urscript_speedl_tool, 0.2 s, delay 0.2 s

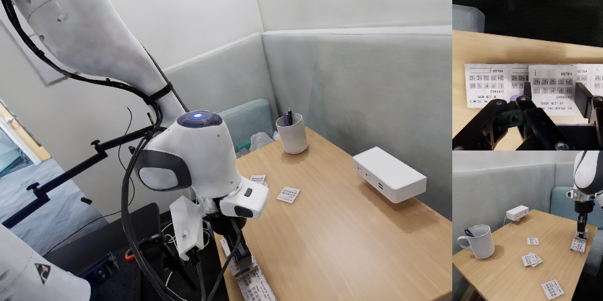R -149 459 319, -16 99 -6, -34 0 94, 50. Camera 503, -19 49 85, 93 37 0

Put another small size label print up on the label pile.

speedl(in_tool([0.000, 0.000, 0.000, 0.00, 0.00, 0.00]), a=5)
rq_move(145)
